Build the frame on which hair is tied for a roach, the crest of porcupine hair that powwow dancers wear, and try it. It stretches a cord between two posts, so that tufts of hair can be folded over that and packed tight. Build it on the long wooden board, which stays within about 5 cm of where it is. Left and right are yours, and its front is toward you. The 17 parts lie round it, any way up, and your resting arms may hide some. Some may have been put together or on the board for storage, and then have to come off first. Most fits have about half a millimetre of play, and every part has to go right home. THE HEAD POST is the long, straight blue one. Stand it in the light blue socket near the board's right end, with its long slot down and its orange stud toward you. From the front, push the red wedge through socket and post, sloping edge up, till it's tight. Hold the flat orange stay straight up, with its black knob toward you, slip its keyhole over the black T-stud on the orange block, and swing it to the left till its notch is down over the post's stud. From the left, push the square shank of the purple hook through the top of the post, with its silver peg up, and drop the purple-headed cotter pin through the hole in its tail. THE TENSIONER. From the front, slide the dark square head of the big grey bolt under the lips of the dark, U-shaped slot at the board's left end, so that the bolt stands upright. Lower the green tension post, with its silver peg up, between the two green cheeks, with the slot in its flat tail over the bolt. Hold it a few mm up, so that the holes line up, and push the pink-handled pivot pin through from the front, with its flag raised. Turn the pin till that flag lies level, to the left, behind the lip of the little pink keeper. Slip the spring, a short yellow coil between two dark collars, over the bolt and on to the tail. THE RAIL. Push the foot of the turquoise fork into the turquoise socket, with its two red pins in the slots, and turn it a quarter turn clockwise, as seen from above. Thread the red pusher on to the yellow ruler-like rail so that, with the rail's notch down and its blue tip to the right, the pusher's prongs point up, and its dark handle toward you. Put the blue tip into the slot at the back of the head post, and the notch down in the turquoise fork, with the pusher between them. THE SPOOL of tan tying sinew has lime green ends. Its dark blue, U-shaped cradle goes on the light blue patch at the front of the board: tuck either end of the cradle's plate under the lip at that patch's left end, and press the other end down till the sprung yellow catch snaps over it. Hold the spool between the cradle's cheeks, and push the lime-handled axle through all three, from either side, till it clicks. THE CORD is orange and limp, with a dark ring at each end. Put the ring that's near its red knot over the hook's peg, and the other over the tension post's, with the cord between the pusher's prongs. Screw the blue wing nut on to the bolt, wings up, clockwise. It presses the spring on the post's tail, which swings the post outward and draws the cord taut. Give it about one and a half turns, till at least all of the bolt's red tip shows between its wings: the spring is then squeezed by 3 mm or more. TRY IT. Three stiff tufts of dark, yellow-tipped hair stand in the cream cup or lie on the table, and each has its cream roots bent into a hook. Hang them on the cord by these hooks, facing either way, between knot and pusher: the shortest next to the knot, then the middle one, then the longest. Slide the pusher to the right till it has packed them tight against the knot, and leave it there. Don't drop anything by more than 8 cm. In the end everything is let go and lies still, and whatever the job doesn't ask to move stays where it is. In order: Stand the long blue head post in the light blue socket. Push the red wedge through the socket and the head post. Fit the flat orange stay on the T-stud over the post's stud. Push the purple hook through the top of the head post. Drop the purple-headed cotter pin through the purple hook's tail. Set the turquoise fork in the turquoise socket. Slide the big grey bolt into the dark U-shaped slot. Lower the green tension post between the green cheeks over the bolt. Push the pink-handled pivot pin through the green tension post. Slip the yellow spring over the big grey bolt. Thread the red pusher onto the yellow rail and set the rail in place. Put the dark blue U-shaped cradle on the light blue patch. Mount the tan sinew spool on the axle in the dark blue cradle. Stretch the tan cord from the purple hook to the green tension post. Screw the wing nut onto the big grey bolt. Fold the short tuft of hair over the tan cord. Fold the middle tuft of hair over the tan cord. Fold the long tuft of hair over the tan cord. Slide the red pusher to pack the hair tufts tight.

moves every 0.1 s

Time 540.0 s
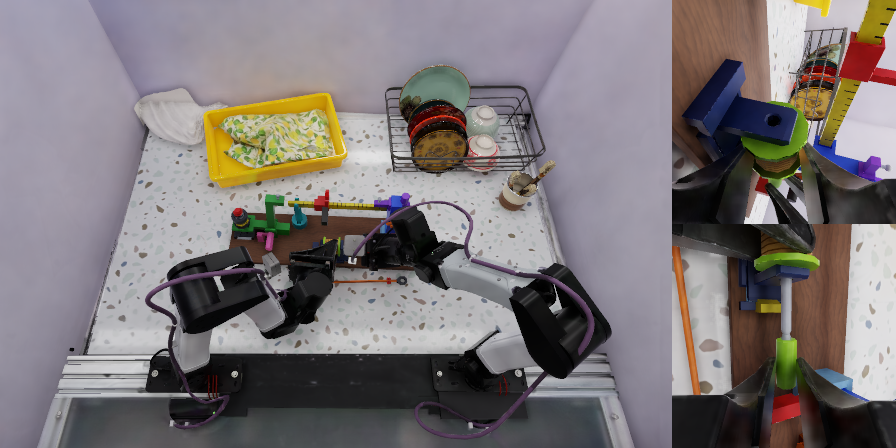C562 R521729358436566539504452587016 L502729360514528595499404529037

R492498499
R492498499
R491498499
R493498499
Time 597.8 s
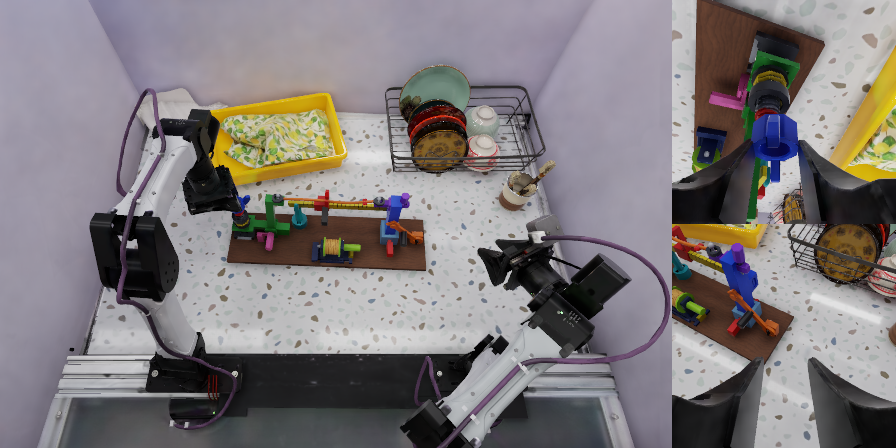C562 R575682337459522589590498543035 L445709377502600501470500595035

L499516494497501500490
L499516494497501500490
L499516493496501500490
L499516494496501500490
L499516494496501500490
L499516494497501500490
L499516494497501500490
L499516494496501500490
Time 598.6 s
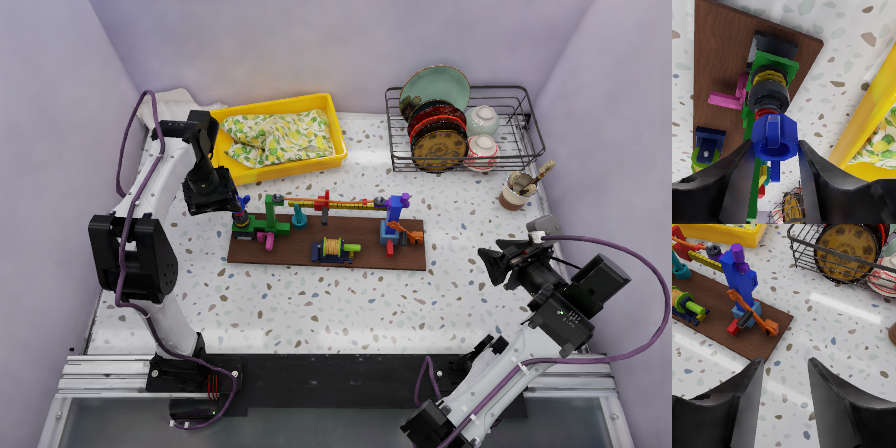C562 R575682337459522589591498542035 L445709377502600503470498595035

L499516494496501500490
L499516494496501500490
L499516494496501500490
L499516494496501500490
L499512492495502500490
L499508491495502500490
L499505492495502500490
L499502494496501500490
L499502495497501500490
L499502496497501500490
L499503496497501500490
L499503496497501500490
L499504496497501500490
L499505495497501500490
L499505495497501500490
L499505495497501500490
L499505495497501500490
L499505495497501500490
L499505495497501500490
L499505496497501500490
L499505496497501500490
L500505496497501500490
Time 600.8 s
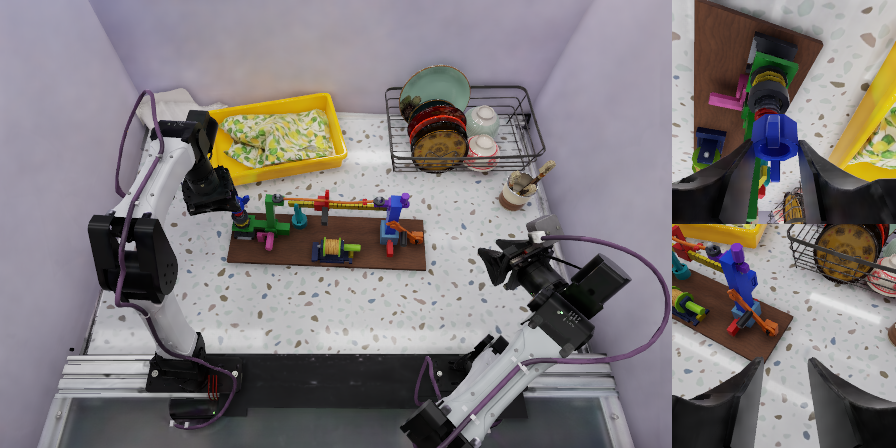C562 R575682337459522589591498542035 L445709377503600503470498595035

L501504496
L501504496
L501504496
L501504496
L501504496
L502501493496501500490
L502497491495501500490
L503497492495501500490
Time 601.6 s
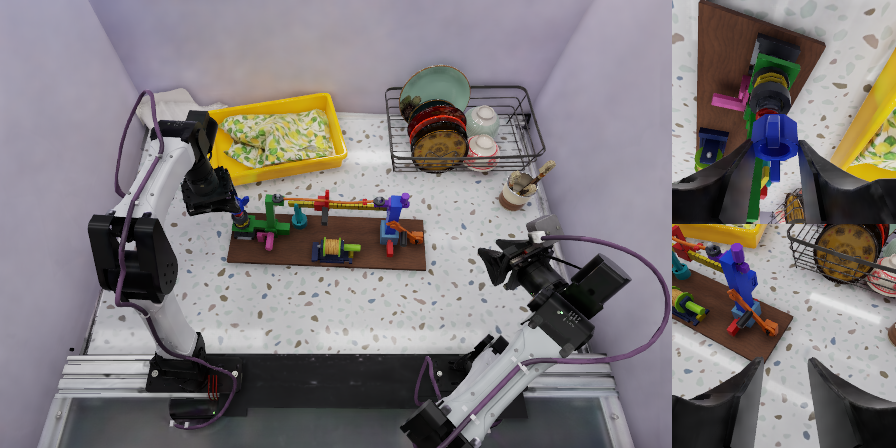C562 R575682337459522589591498542035 L445709376502600499471501596035

L503496495497501500490
L503491502
L502491501
L501491501
L502491501
L501491501
L502491501
L502491501
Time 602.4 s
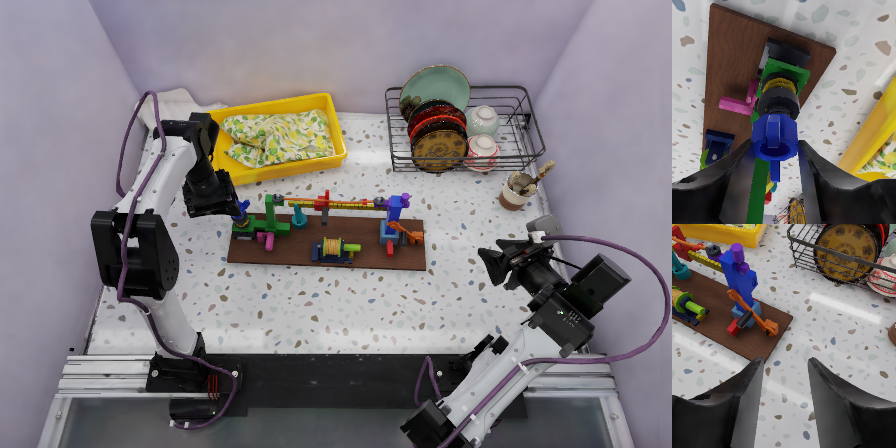C562 R575682337459522589591498542035 L445710375503600496471504596035

L501491501
L500492503
L500492503
L500494504
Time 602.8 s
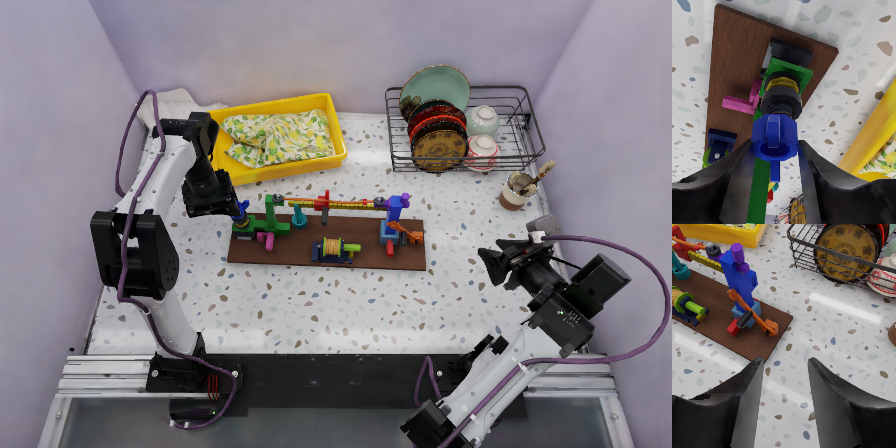C562 R575682337459522589591498542035 L445710375503600496471505596035

L500495504
L500496503
L501496503
L501496503
L501496503
L501496503
L501497503
L500497503
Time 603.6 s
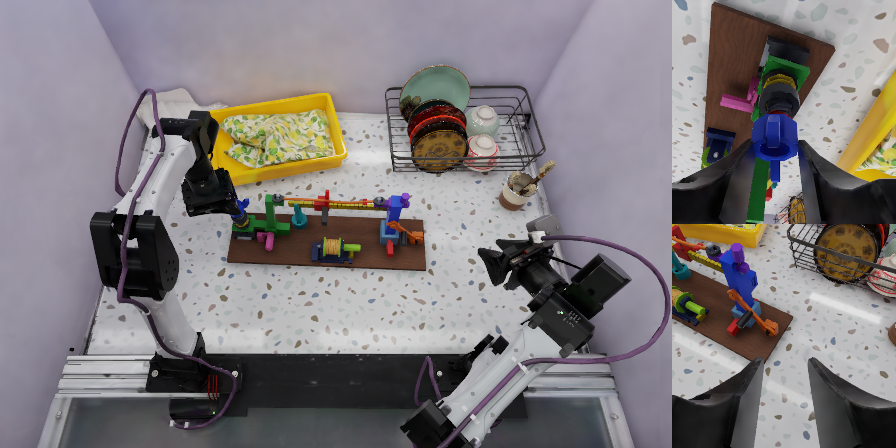C562 R575682337459522589591498542035 L445709375502600497471503596035

L500498502
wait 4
L500502500
L500503500
L500504500
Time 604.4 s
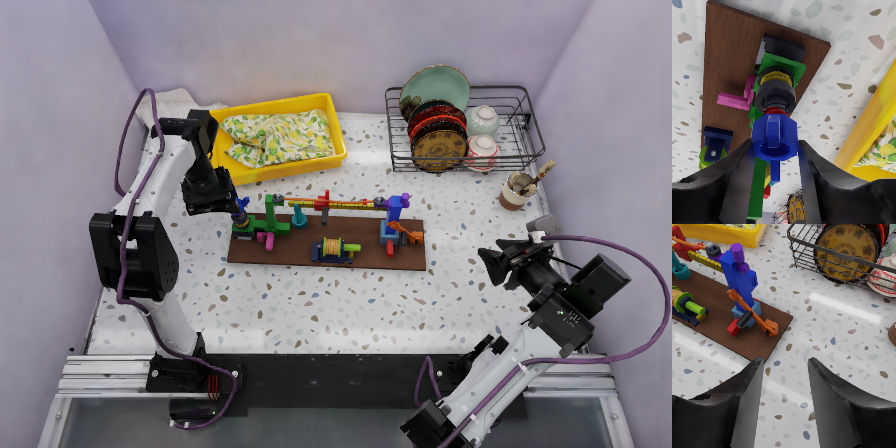C562 R575682337459522589591498542035 L445708376502600499471502596035

L500505499
L500506498
L500507497
L500508496
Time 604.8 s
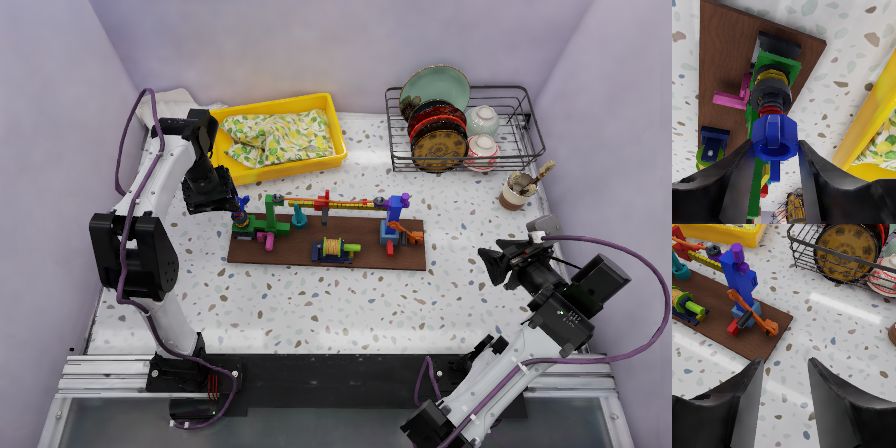C562 R575682337459522589591498542035 L445708377503600500471500596035

L500509495
L500509494497500500490
L500509494497500500490
L500509493496500500490
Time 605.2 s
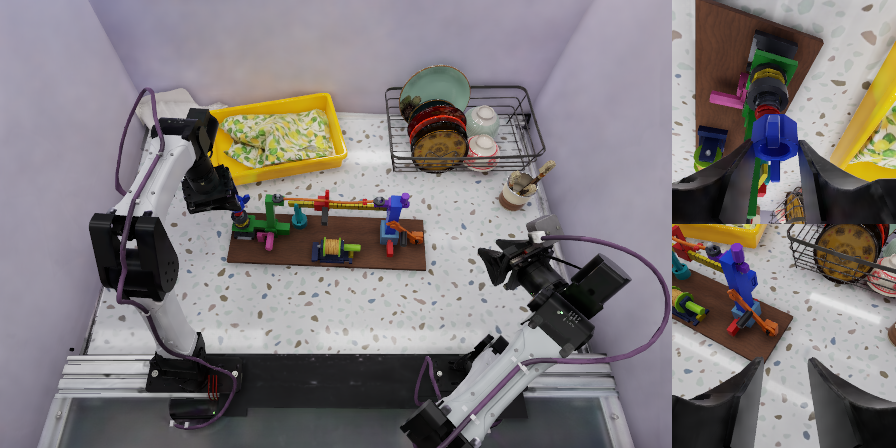C562 R575682337459522589591498542035 L445708378503600502471499596035

L500509493496500500490
L500509492496500500490
L500509492496500500490
L500507494497500500490
L500503497
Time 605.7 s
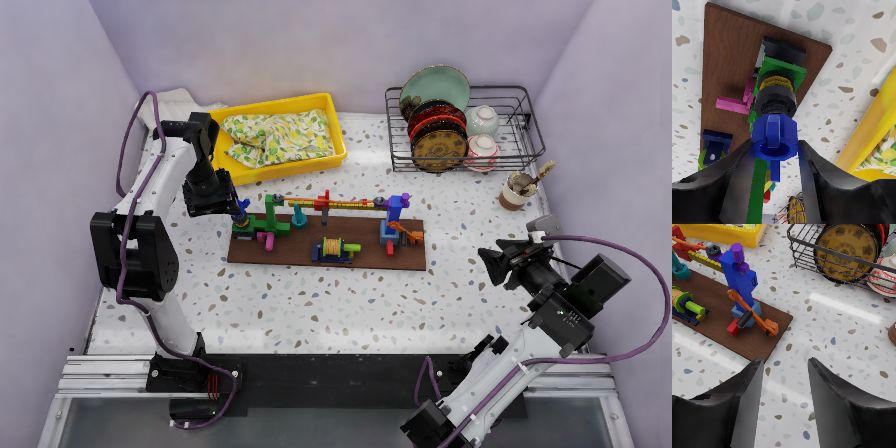C562 R575682337459522589591498542035 L445710376502600499471502596035

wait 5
L501501501
L501502502
L501503501
L501504501
L501504501
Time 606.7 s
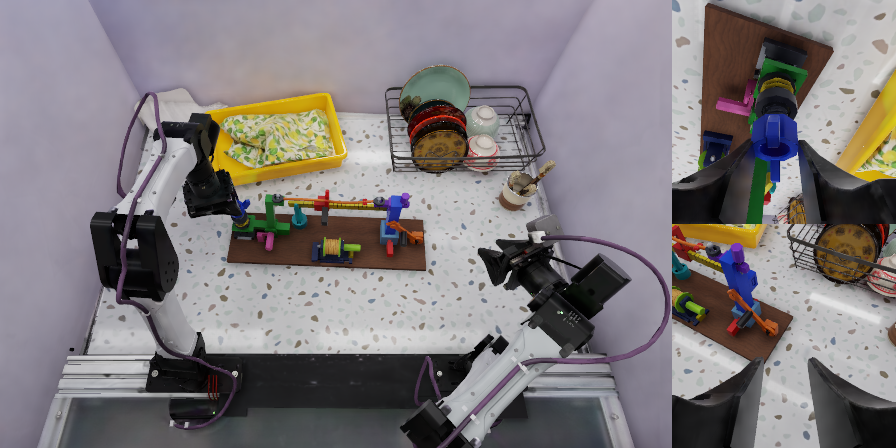C562 R575682337459522589591498542035 L445711376502600499471502596035

L501504501
L501504501
L501505500
L501504501
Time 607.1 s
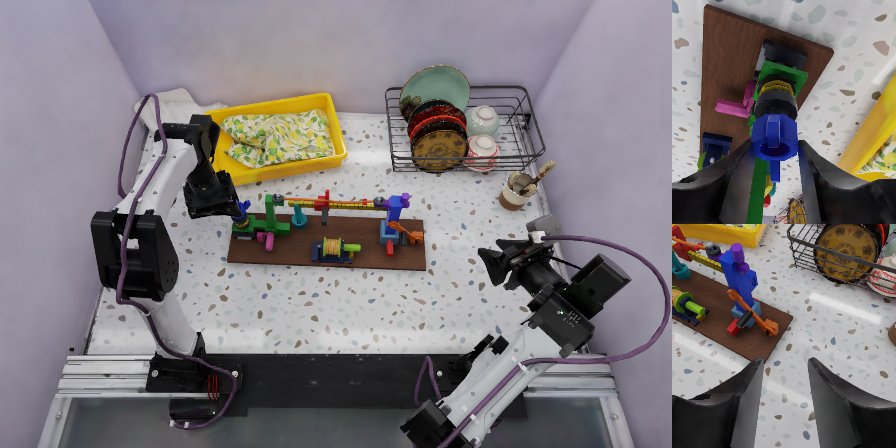C562 R575682337459522589591498542035 L445712376502600498471502596035

L501504501
L501503501
L501503501
hold
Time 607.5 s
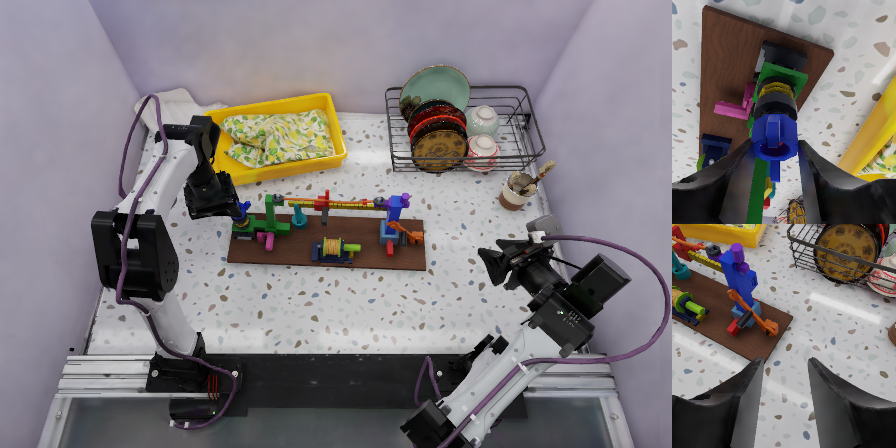C562 R575682337459522589591498542035 L445712376502600499471502596035

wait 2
L501503500
L500505501
L501507501
L501507501
L500507501
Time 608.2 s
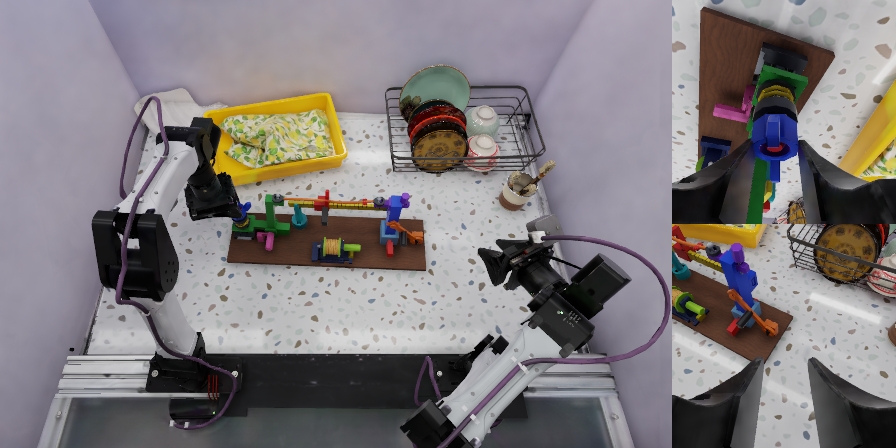C562 R575682337459522589591498542035 L445714376502600499471502596035

L500508501
L501506502500508500490
L501505502500516500490
L500505502500524500490
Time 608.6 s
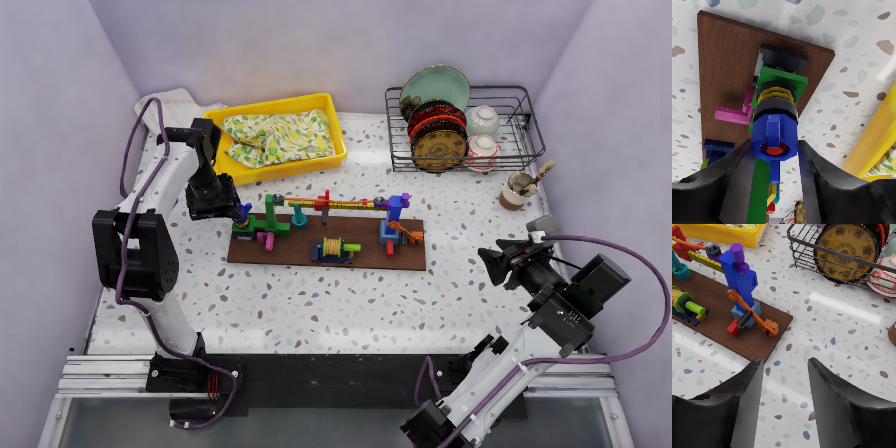C562 R575682337459522589591498542035 L445714376503600499478501597035

L500505503499528500490
L500505504499530500490
L501505505499531500490
L500505503498532500490
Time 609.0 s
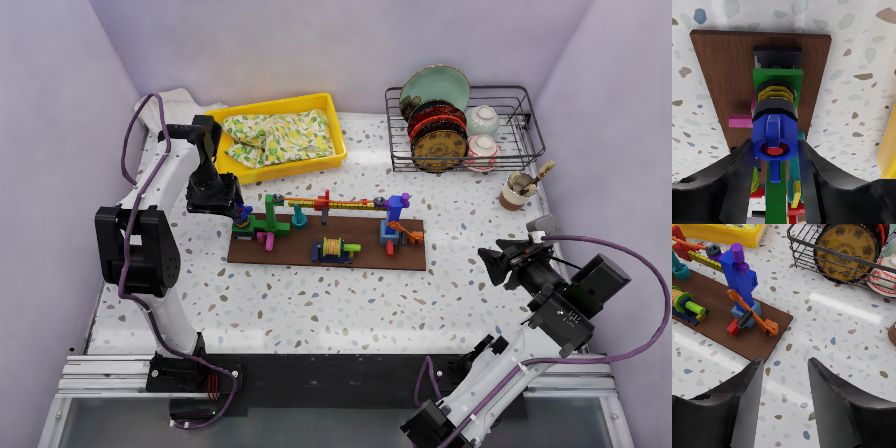C562 R575682337459522589591498542035 L446714376502600500504500600035

L500505504499532500490
L500505504499532500490
L500505504499531500490
L500505504499531500490
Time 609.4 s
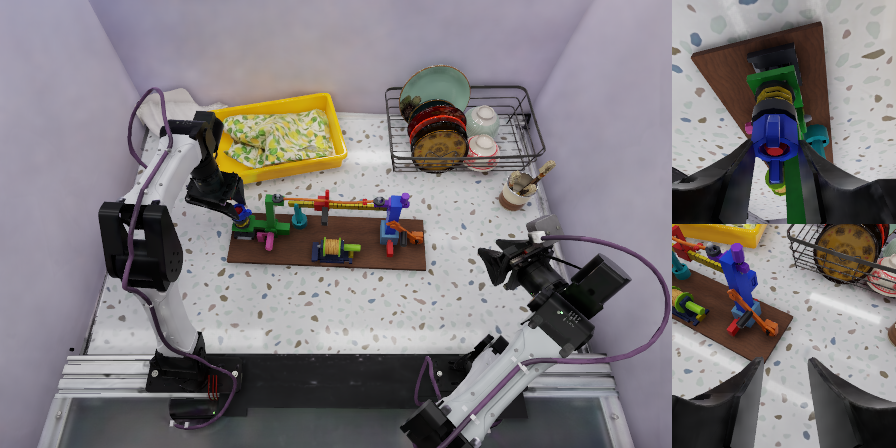C562 R575682337459522589591498542035 L446714376502600500528499596035

L500505504499531500490
L501505503499532500490
L501505503499532500490
L501505503499532500490
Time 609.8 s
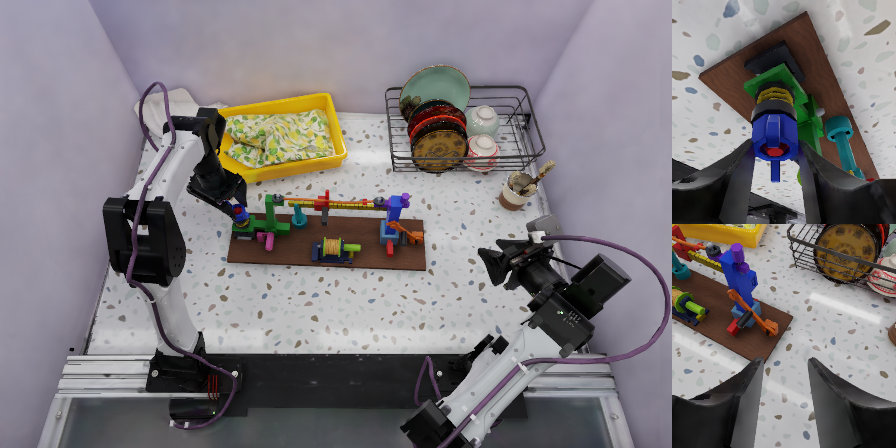C562 R575682337459522589591498542035 L446715376502600500553499585035

L501505503499532500490
L501505503498532500490
L502505503498532500490
L501505503498532500490
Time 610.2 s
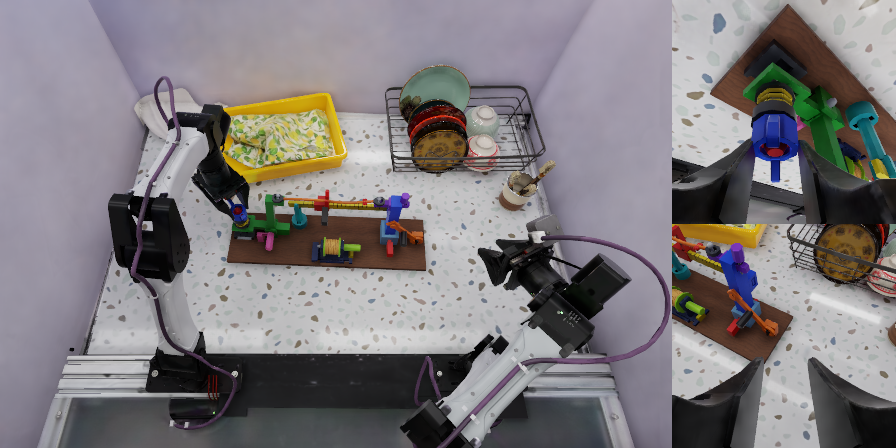C562 R575682337459522589591498542035 L446715376502600500577498564035

L501505502499532500490
L501505502499532500490
L501505502499532500490
L501505503499532500490
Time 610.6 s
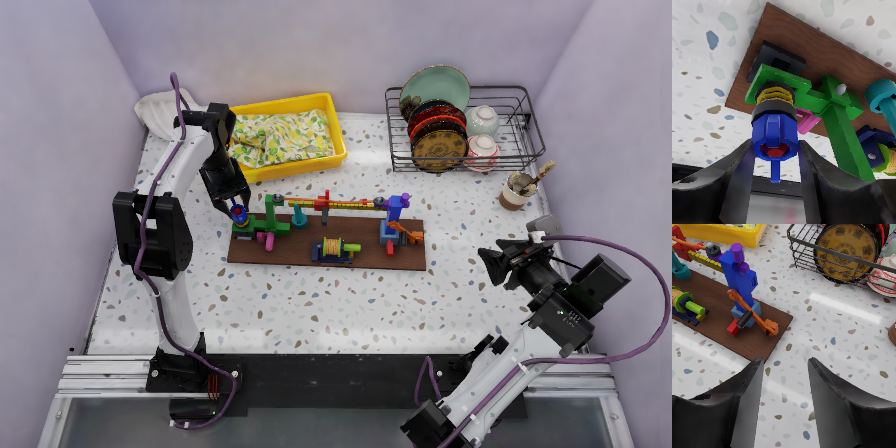C562 R575682337459522589591498542035 L446715375502600500592498539035

L501505503499532500490
L501505502498532500490
L501505502498532500490
L501505502498532500490
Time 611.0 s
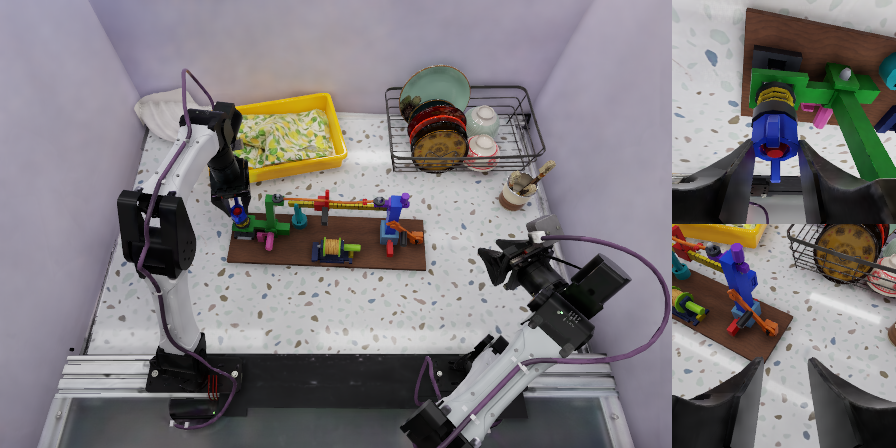C562 R575682337459522589591498542035 L446715375502600500599498515035

L501505502498532500490
L501505502498524500490
L500505502498516500490
L500505502498509500490
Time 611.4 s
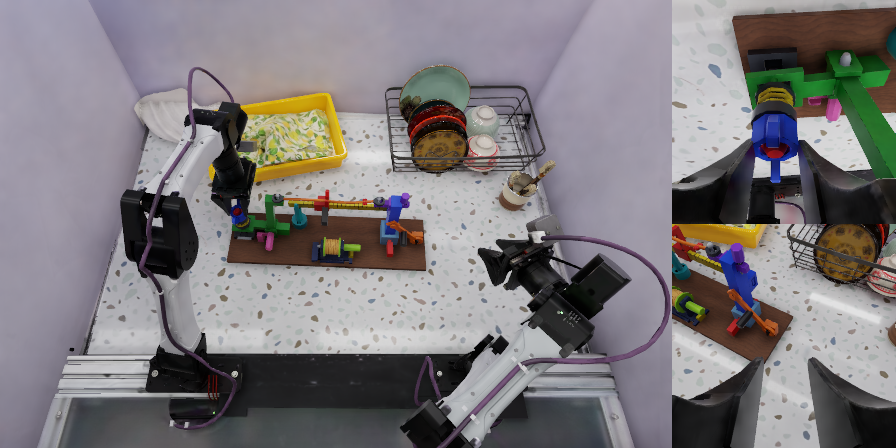C562 R575682337459522589591498542035 L446715375502600500600498492034

L500505502498505500490
L500505503498503500490
L500505503497502500490
L500504502
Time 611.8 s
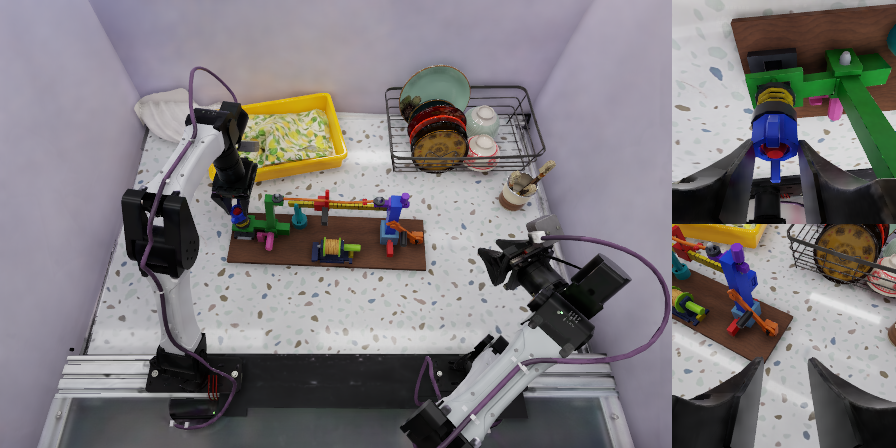C562 R575682337459522589591498542036 L446715376502600500599498488034

L500504501
L500504500
L500504501
L500504501
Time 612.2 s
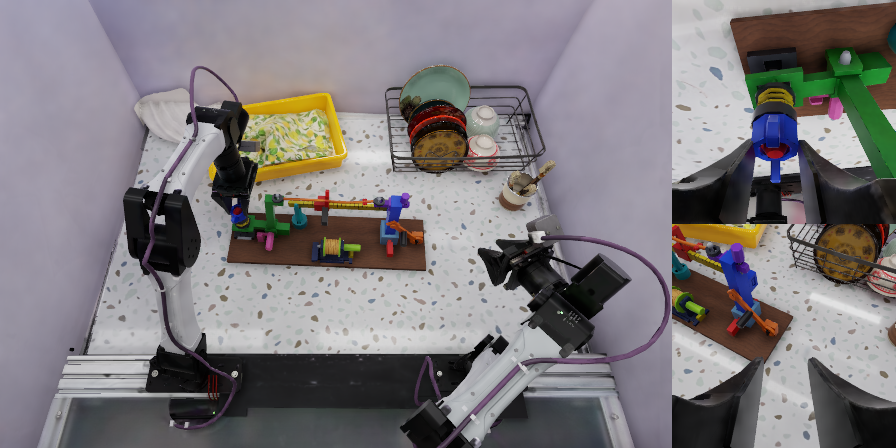C562 R575682337459522589591498542035 L446715376502600499599498487034

L500504500
L500504500
L500504500
L500504501
L500504500
L500504500
L500502500500500500517
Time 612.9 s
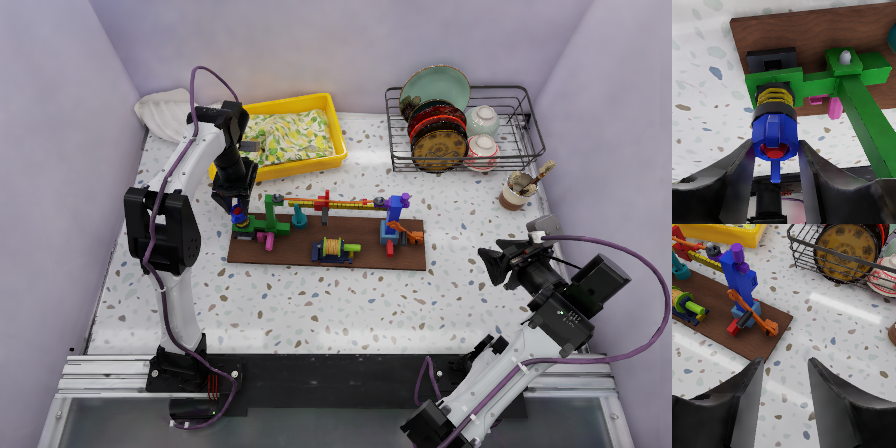C562 R575682337459522589591498542035 L446715376502600498599498487034

L499500500500500500517
L499500500500500500515
L500495500
L501491501503500499500
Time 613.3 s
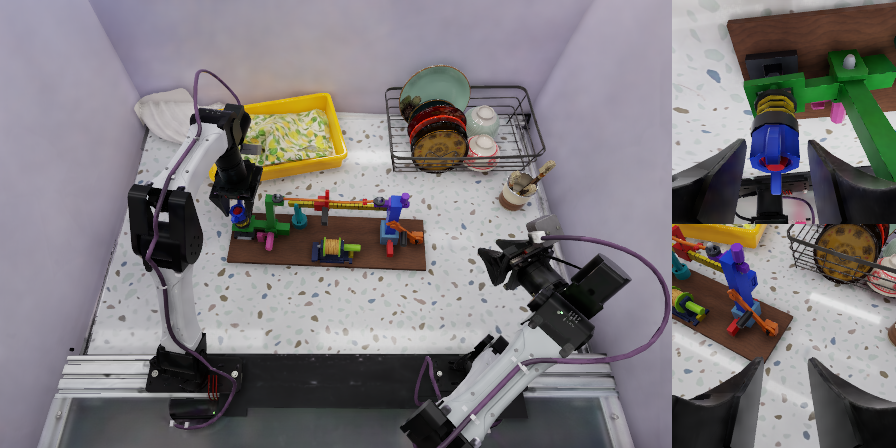C562 R575682337459522589591498542035 L446718376502600495599498487050

L501491501503499499500
L500490501503499499500
L500491501503499500500
L501491501503499500500
L501491501503499500500
L500491501503499499500
L500491501503499499500
L500491501503499499500
L501492501
L501495500
L501498500
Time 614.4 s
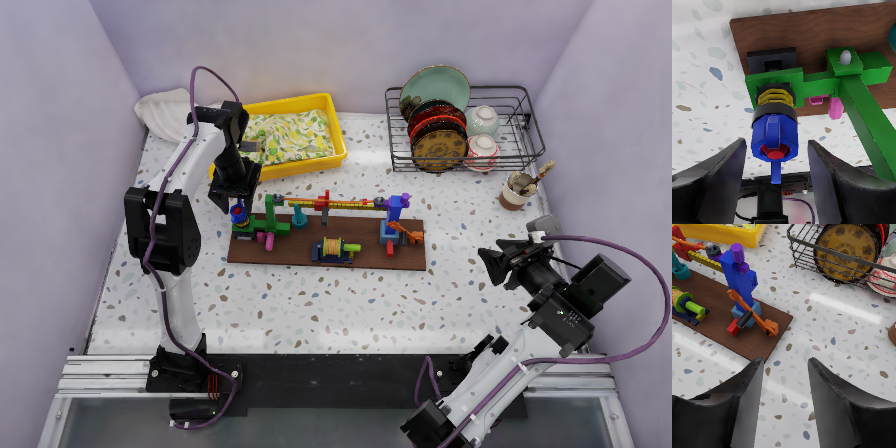C562 R575682337459522589591498542036 L446715376502600498599498486050

hold
L500502500
L500502500
L500502500
L501502500
L501502500
L501502500
L500502500
L500502500
L499492496498500501500
L498482491496500501500
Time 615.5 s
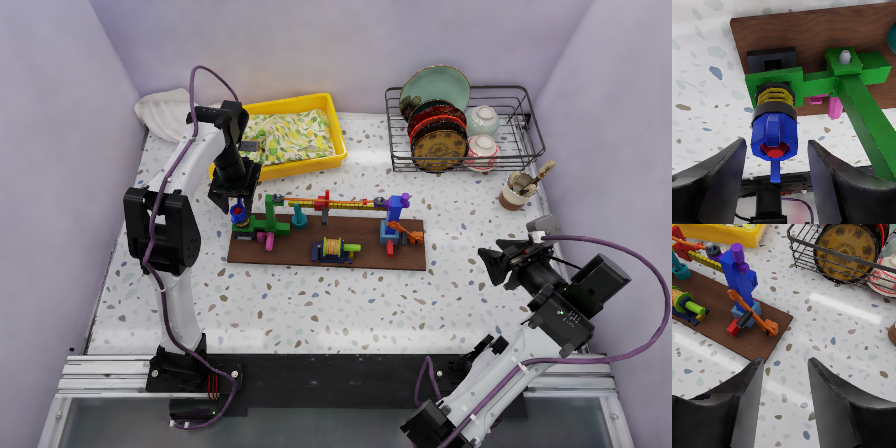C562 R575682337459522589591498542036 L446714376502600498599498487050

L498474494497500501500
L497469497499499500500
L498478499
L499489498498500500500
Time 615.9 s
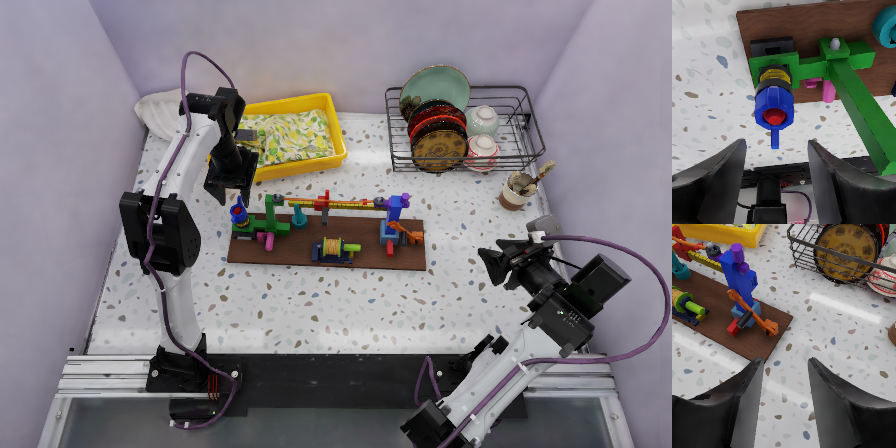C562 R575682337459522589591498542036 L446706376503600501599497487050

L499497498497500501500
L499501499497500501500
L499501500497480500500
L499502501496459500500
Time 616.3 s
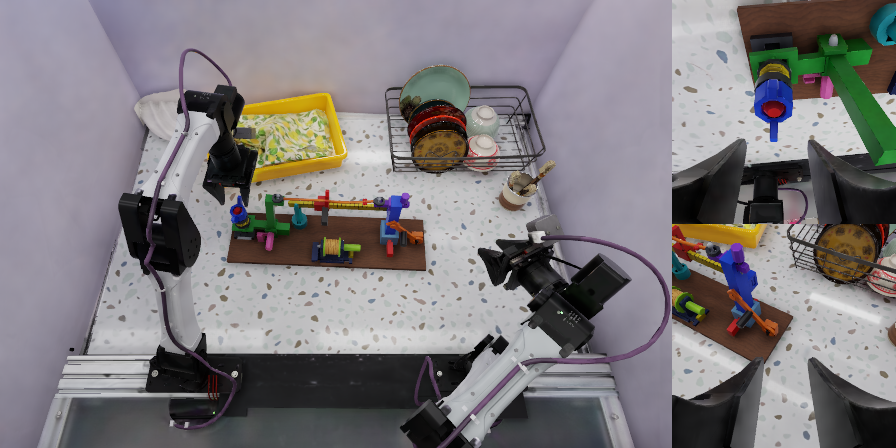C562 R575682337459522589591498542036 L446704376503600501599497489050

L499503500496442500500
L497503500495432500500
L498504499495428499500
L500503498495426499500
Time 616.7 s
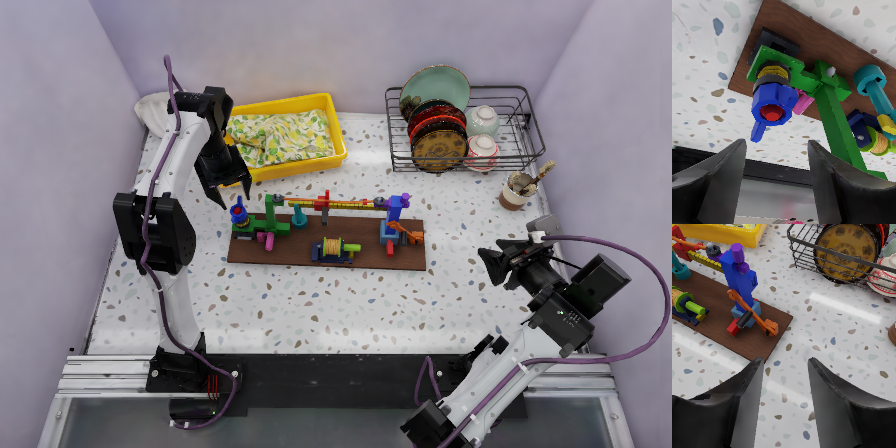C562 R575682337459522589591498542036 L446706376502600498586499551050

L500500498497425500500
L501496501499424500500
L500496502500439500500
L499497503500453500500
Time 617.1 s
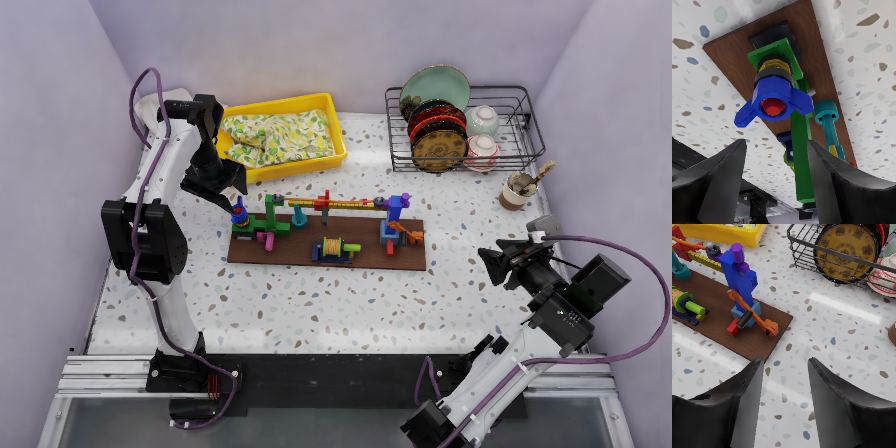C562 R575682337459522589591498542036 L447705376503600498544501590050

L493500505500472501484
L487502506499484502484
L486503503498492502488
L485503503498496503482
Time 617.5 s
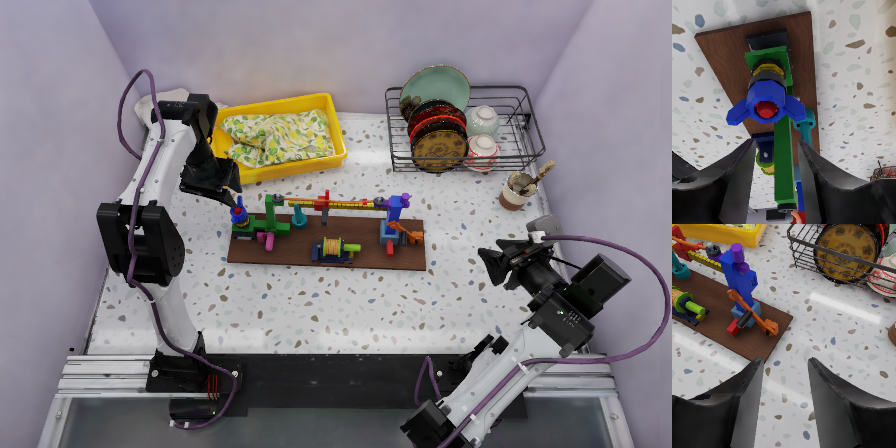C562 R575682337459522589591498542036 L445704378503600500522500598032

L486502504498498503482
L486502505498499503487
L487503504498499503500
L486506504497499504483
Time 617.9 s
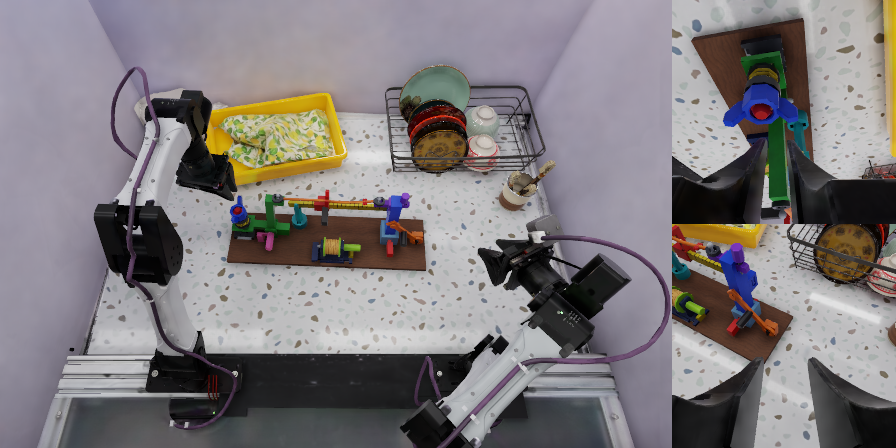C562 R575682337459522589591498542036 L443703380503600502520498598014

L487508503497500504483
L486508505497500504490
L485507506497500504500
L486507505497500504500
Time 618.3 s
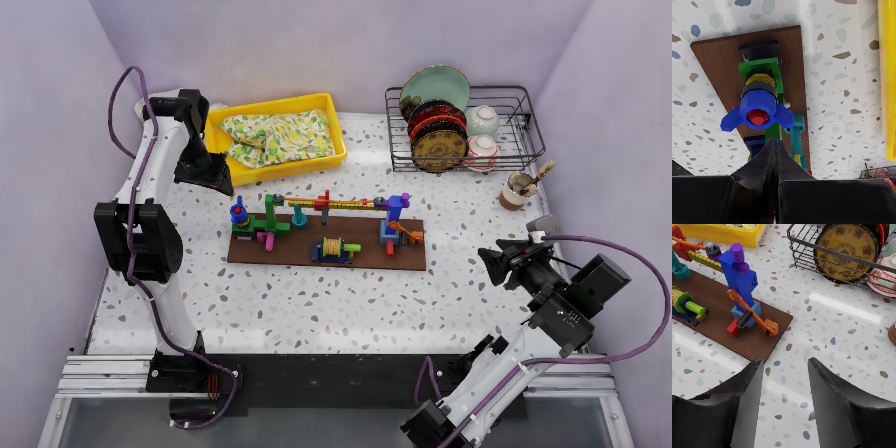C562 R575682337459522589591498542036 L442703381503600502519497598000

L488507502497501504500
L491507499496501504500
L491507499496501503500
L492507499496501503500
L492507499497501503500
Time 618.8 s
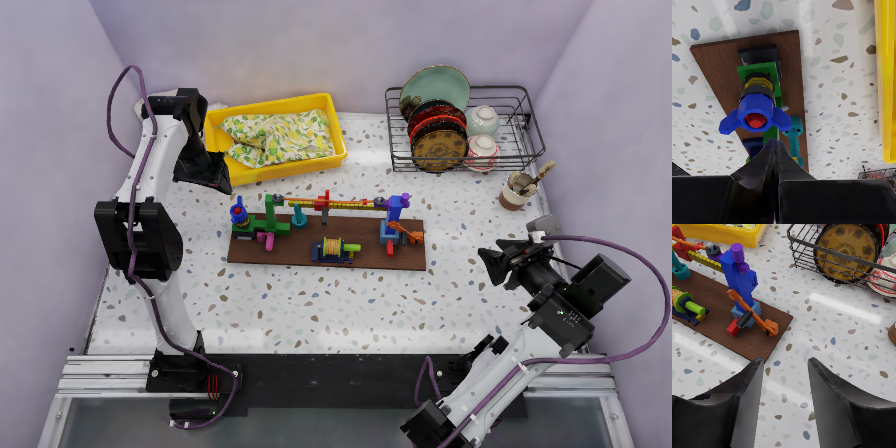C562 R575682337459522589591498542036 L441704382502600501518498598000

L492506499497502503500
L495504499498502502500
L497501499
hold
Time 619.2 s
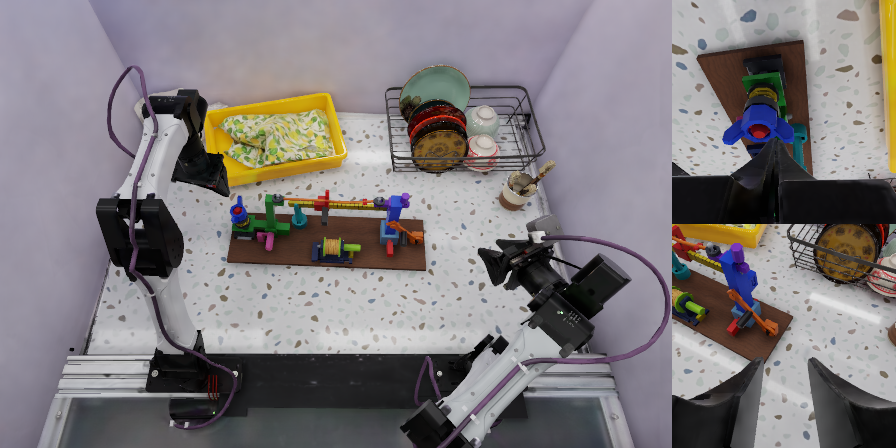C562 R575682337459522589591498542036 L439705382500600499519501598000

hold
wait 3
L500508503502499499500
L500517505505500498500
L499526502503499498500
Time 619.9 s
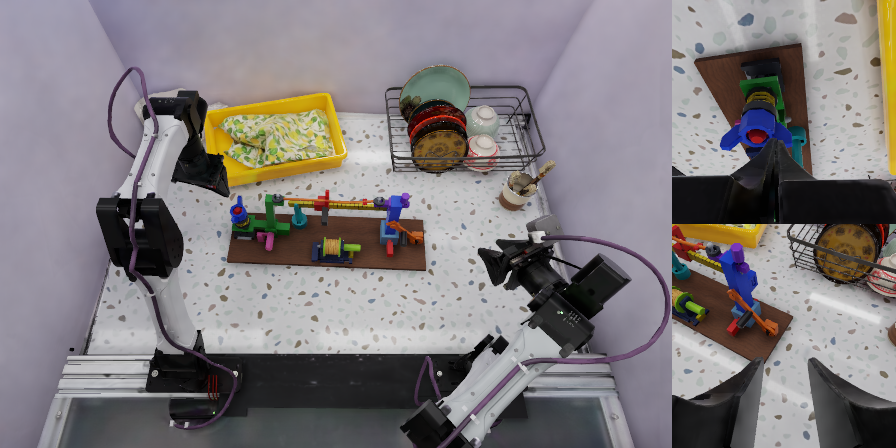C562 R575682337459522589591498542036 L439708382500600499520501598000

L500530497501499499500
L508516501502499499500
L516505505503499499500
L523499506503499499500
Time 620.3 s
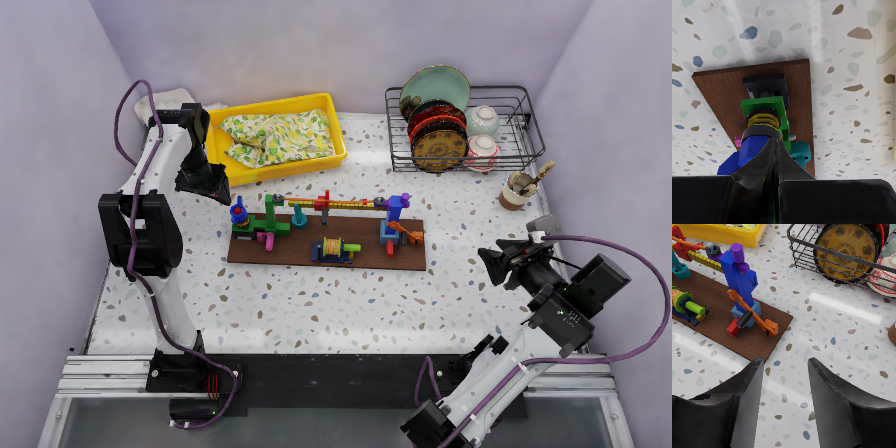C562 R575682337459522589591498542036 L438715381500600497519503598000

L527499506502498499500
L529499503503498499500
L528500501503498498500
L525502493502498498500
